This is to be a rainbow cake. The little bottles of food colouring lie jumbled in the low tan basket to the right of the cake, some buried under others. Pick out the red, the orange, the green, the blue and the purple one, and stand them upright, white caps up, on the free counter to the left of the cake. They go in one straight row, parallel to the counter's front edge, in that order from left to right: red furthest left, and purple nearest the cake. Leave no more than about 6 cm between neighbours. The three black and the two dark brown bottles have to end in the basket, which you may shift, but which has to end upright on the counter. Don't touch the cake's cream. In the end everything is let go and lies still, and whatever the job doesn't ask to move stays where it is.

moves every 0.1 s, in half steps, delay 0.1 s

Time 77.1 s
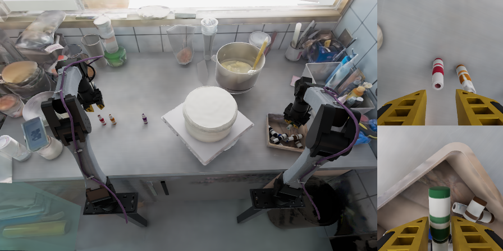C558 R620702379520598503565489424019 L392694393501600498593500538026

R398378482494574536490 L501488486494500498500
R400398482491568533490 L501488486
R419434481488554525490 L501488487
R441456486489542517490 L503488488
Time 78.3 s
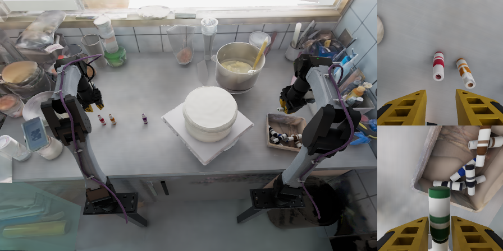C558 R603679381500600501524501403019 L393692391502600495593500538026

R497498492
hold
hold
hold
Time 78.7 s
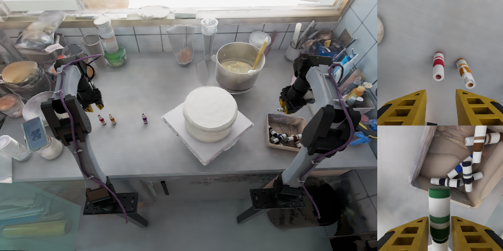C558 R602679380500600499524499403019 L393692391502600495593500538026

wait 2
R493488502505496498490 L502492505506496500500
R484476502510494495490 L503484508513494501500
R458446503522490494490 L512460507525484501500
R437416503535488492490 L520438504536476501500
R405386502552486493490 L537406493550466498500
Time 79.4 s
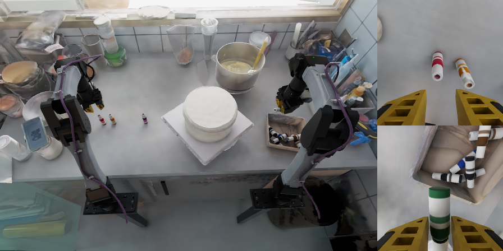C558 R597677380500600501528501404019 L394692390503600496591499541026

R388370501564484495490 L549382491562460496500
R370380503568486503490 L566382479565456489500
R363394511567490509490 L583390474564456484500
R354414516564494517490 L591406469559458476500
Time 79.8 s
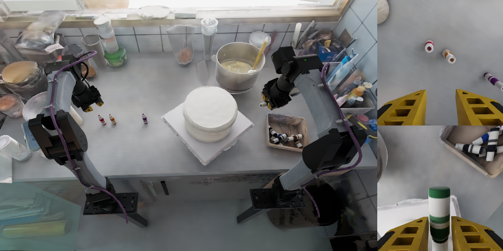C558 R575661377497597525542524412019 L401676383503598520582486555026

R346426519562496522490 L595414466557460471500
R340436519559498530490 L597420467554462465514
R336442520555498536490 L597422465553464463514
R333446521552500542490 L599424468551466458507
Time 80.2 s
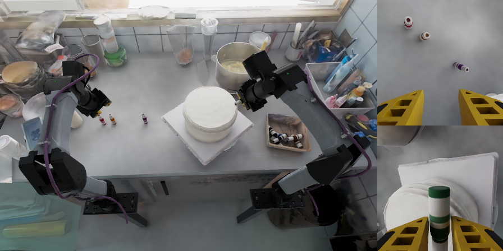C558 R547653373484588544549546426019 L416664373509590542569464563036

R329444521550500548490 L599426468551466453500
R323448519544498552490 L602428471550468444500
R317452519539498554490 L603426474550468438500
R312464519534496556490 L600426479548472426500
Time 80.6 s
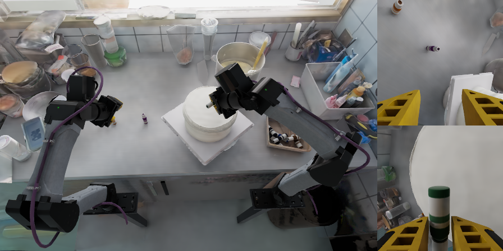C558 R519649369464576555545565439019 L434656362521578559551439561040

R307468515529494557490 L598422485547474418500
R308468513524492559490 L588430494539478410500
R307462510524490561490 L582430500535482406500
R327458510521490557490 L561440509527486414500
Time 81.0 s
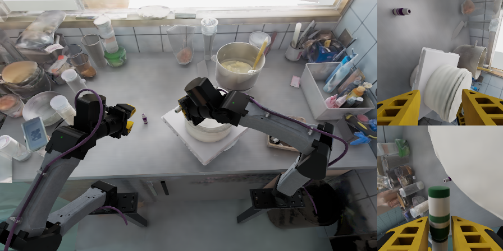C558 R490653366447565555537576446019 L450651354542558570522419554040

R343448507519490557490 L549444511524490423500
R380436509517494550490 L530450516519492441500
R412436511514498542490 L521458512517494455500
R446436513512500535490 L515458512517498468500
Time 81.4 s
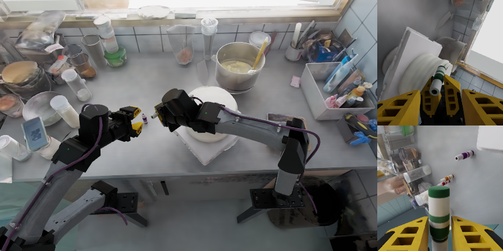C558 R470658364436556552530581449019 L456651354551544574494416554040

R464438514512500528490 L512460509518498477500
R475442514511502526490 L510458508520500482500
R477444515510500523490 L509462506518500486500
R478446513510500523490 L506464507520500486500
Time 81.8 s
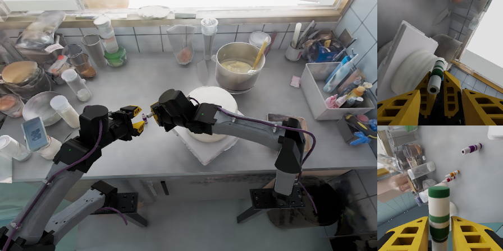C558 R467657364434554553527582450019 L457651355553541575488417554040

R478446513511500521490 L504466506520500488500
R480452512512500520490 L506466507517500489500
R485460511509502516490 L506468507516500491500
R488472508506502513490 L506474507513502494500
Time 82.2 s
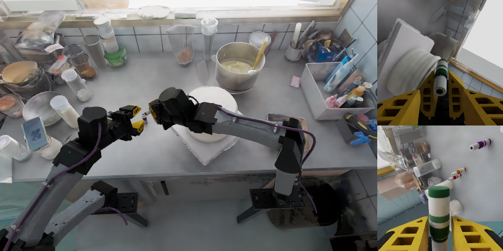C558 R465653365431549554522585452019 L457649355553536576485415551040

R493482506505502509490 L505482504508502497500
R496490505 L501490503
R500498504 L500494500
R503504503 L500498500
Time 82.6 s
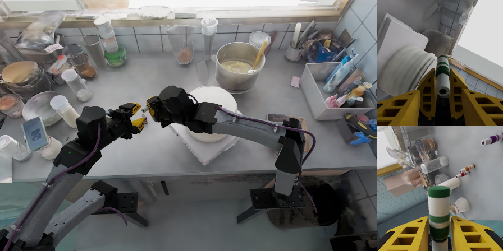C558 R463649366429544555518587454019 L458646355555531577483413547040

R504506501
R504508501
R504508501
R502508501
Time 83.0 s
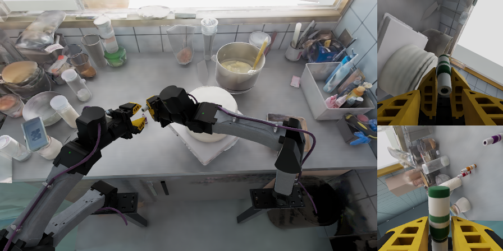C558 R463649366429543555517587454019 L458646355555531577483413547040

R502508501
R503508499
R503508499
R503508499
R503508499 L504494506504502500500
R501508498 L511488511508504497500
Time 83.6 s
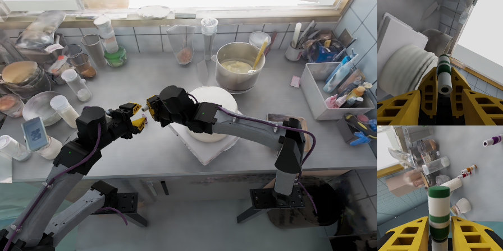C558 R464649366429543556517587454019 L458646355555531577484413547040

R501508498 L519490523509504495500
R501506498 L524496533509504495500
R501504498 L521512534503504499500
R500504500 L517524528499502502500
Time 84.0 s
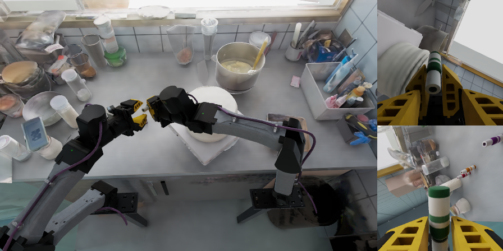C558 R464649366429543556517587454019 L460644358557527577482412544040

L509520516
L505514509
L502512505
L503510503
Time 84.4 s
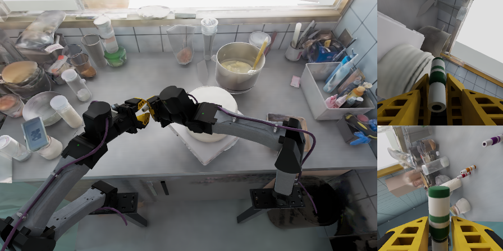C558 R464649366429543556517587454019 L462646361558528577484412545040

L500512504
L500512504
L500512504
L501508503
